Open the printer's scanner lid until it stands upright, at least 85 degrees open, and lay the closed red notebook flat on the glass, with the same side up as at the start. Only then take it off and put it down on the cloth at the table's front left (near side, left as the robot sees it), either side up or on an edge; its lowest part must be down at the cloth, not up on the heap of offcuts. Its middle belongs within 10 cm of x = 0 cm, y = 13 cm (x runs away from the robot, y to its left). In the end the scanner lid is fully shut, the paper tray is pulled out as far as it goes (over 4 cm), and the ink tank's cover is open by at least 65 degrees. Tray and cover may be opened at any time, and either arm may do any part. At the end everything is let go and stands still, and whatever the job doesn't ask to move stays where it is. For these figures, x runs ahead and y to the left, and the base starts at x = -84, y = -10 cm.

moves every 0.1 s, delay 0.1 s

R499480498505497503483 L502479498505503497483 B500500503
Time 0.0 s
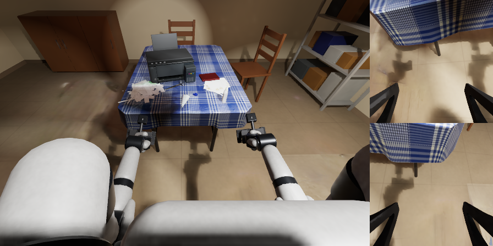C545 R583656381513566574598481499089e571604262 L441658380487566574598520500089e452605262

R499460494510495505483 L504457496511505494483
R500450492513494506473 L502448493513506494473
R501456489511494505483 L499454490511505494484
R498459488510494506473 L503456490511506493474
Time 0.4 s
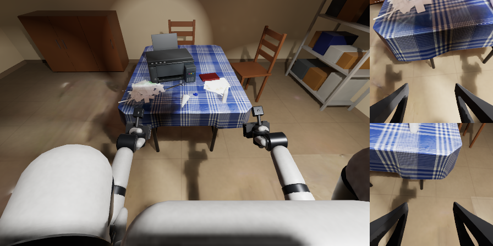C545 R581639380504554584599488503058e574606255 L443640379497555584599512496057e448606255

R498454491512494506483 L504453491512506494484
R498452492513493506474 L503451491513506494474
R497454491512493506483 L504451492513506493484
R497454491512493506474 L503451492512506494474
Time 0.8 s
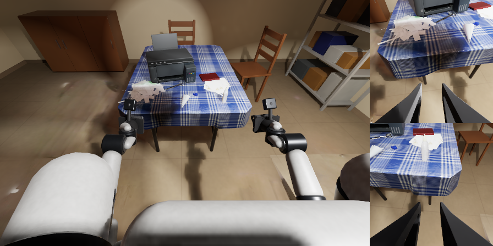C545 R580619377492539592599495510022e576607247 L445620376509539592599504488022e446607247

R495452492512493506483 L505450492512506494483
R498472494507496503500 L503470495508504496496
R499492497 L501492498503501498500
R499502498 L499503498
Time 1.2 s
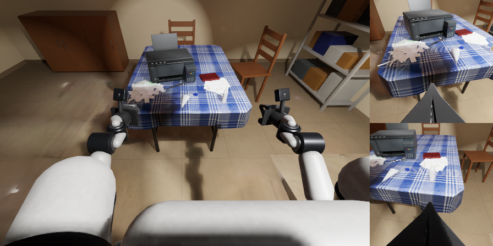C545 R579603374484525596599499517000e577607244 L446604375517525595598500482000e446607244

R499502499 L499503499
L500502499
L499502499
hold
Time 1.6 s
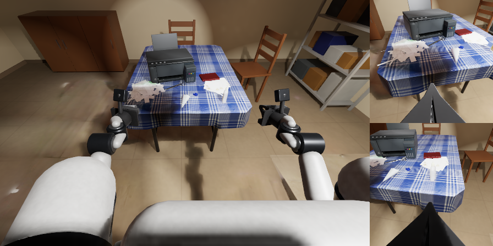C545 R579604374484525595599499517000e577607244 L446604374517525595598500482000e446607244

hold
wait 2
B505498501
B509496503
B513494504
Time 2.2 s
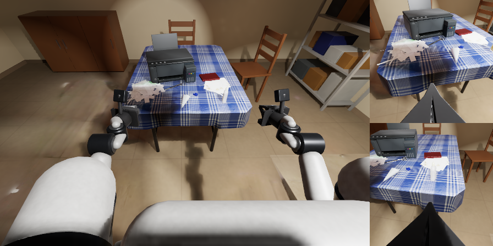C545 R579604374483525595598499517000e577607244 L446605374517525595598500482000e446607244

B517492505
B519491505
B520491505
B520491505
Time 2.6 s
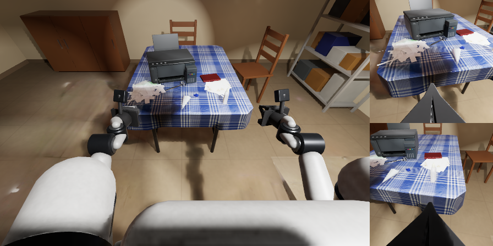C545 R582605377482525595598499518000e582608246 L449606375516525595599499483000e451609245

B520491505
B519491505
B519491505
B519491505
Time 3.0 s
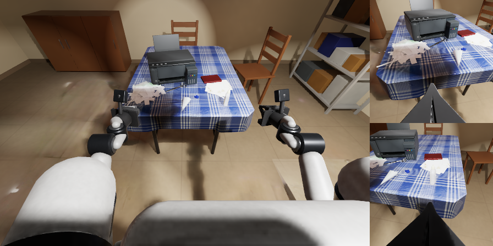C545 R580605377482525595598499518000e580608247 L447606376516525595599499483000e449608245

B520491505
B520491505
B520491505
B520491505
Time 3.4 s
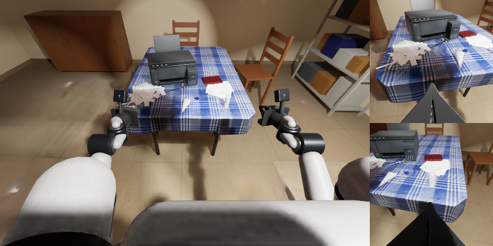C545 R582604379483525595598499518000e581607249 L449604379517525595599499483000e450607248

B519491505
B519491505
B519491505
B520491505
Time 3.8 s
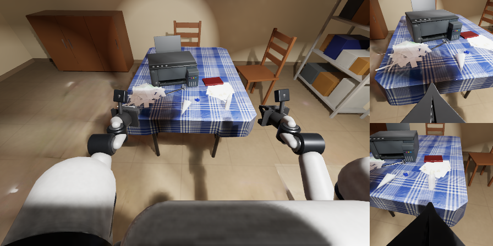C545 R577606376482525595598499518000e577609246 L444607375516525595599499483000e446609245

B520491505
B520491505
B520491505
B519491505
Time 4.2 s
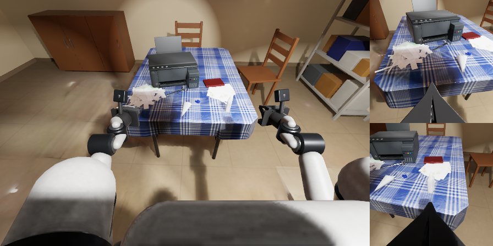C546 R578606374482525595598499519000e578609243 L445607372516525595599499484000e447609241

B519491505
B519491505
B520491505
B520491505
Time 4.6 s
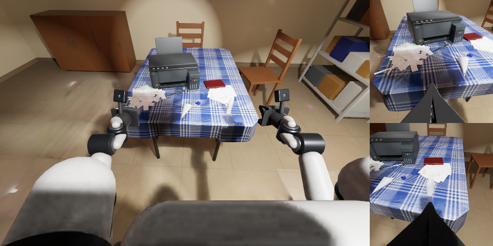C545 R580604379482525595598499519000e580607249 L447605378516525595599499483000e449608248

B520490505
B520490505
B519490505
B519491505
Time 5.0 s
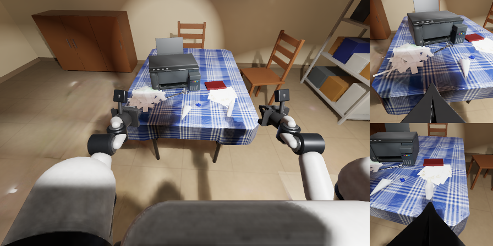C545 R582604375483525595598499518000e581607245 L449605375517525595598499483000e450607244

B519491505
B519491505
B520491505
B520491505
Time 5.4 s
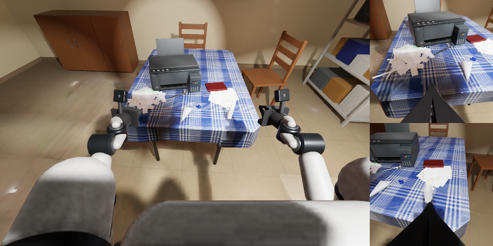C545 R582604378483525595598499518000e581607248 L449604377517525595599499483000e450607247

B520491505
B520491505
B519491505
B519491505
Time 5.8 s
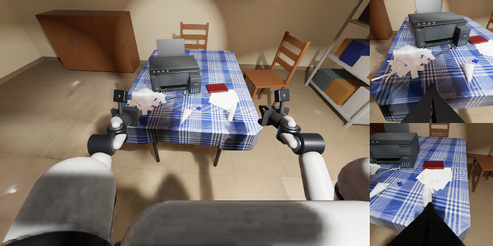C545 R583601378483525595598499518000e583604248 L450602377516525595599499483000e452605247

B519491505
B519491505
B520490505
B520490505
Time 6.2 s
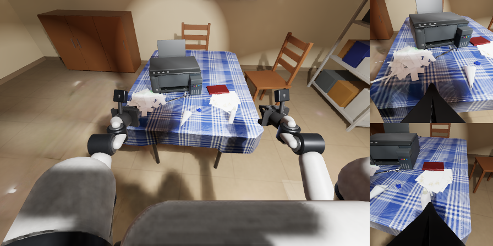C546 R581604378483525595598499518000e580607248 L448605377516525595599499483000e449607246

B520490505
B520491505
B519491505
B519491505
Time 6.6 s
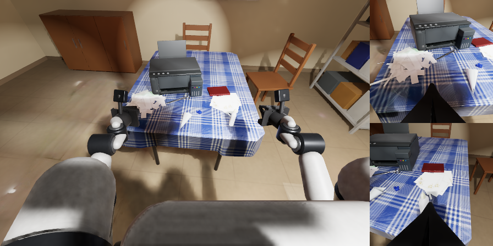C545 R578604377482525595598499518000e578607247 L445605376516525595599499483000e447608245

B519491505
B519491505
B520491505
B520491505
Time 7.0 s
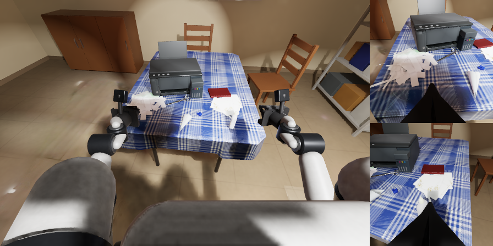C545 R582606379484525595599499517000e580609249 L449606380518525595598499482000e449609250

B520490505
B519490505
B519490505
B519491505
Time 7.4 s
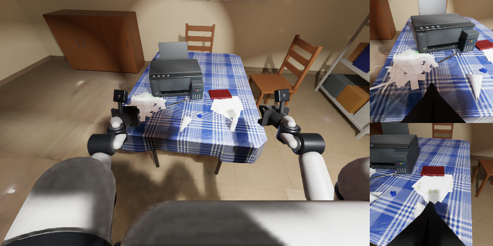C545 R582604377482525595598499519000e582607247 L449605376516525595599499484000e451607245

B519491505
B520491505
B520491505
B520490505
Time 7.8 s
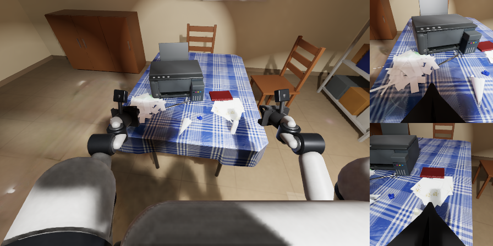C545 R582602384482525595598499519000e582605253 L449603382516525595599499484000e451605251

B519490505
B519490505
B519491505
B519491505
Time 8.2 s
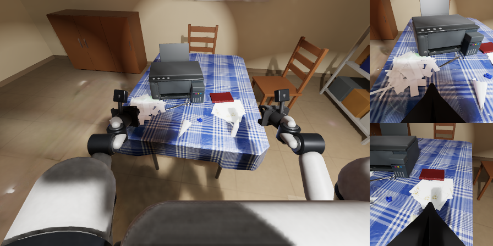C545 R581604378482525595598499518000e580607248 L448605377516525595599499483000e449607247

B520491505
B520491504
B520490505
B519490505
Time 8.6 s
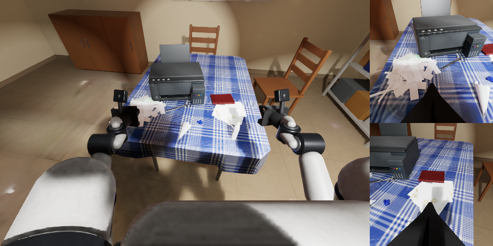C545 R581604379483525595598499518000e580607248 L448605378517525595599499483000e449607247

B519490505
B519491505
B519491505
B519491505
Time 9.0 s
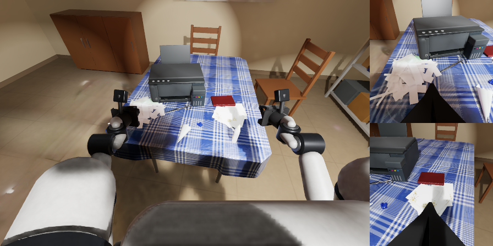C544 R579604380482525595598499519000e580607250 L446604378516525595599499484000e449607248

B519490505
B520490505
B520490505
B520491505
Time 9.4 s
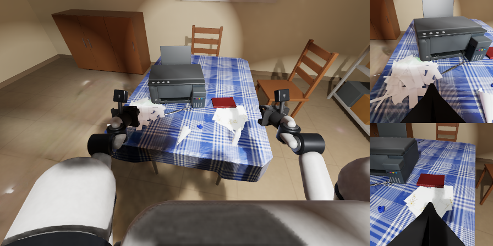C545 R580602381482525595598499519000e581605250 L447602379516525595599499484000e450605248

B519491505
B519491505
B519490505
B519490505
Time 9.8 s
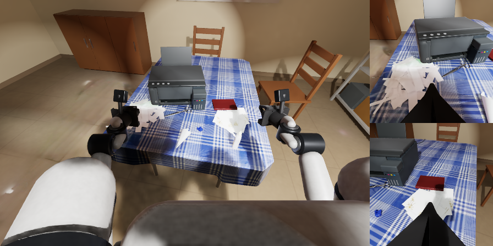C545 R582599378483525595598499518000e580602248 L449599378517525595598499483000e449602247

B520490505
B520490505
B519491505
B519491505
